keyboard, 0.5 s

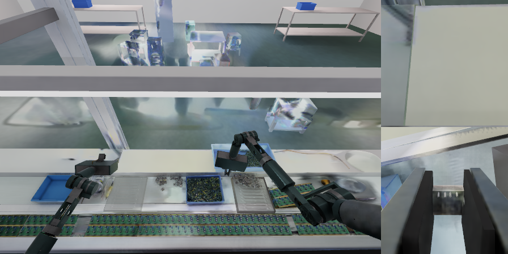R 210 820 474, -1 100 0, 98 1 -22, 12. L -424 741 495, -3 66 75, 100 3 1, 80. Base. Camera 893, 1 70 71, 100 -1 0

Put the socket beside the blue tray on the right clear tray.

R> d51 s57 i2 e2 j1 x12
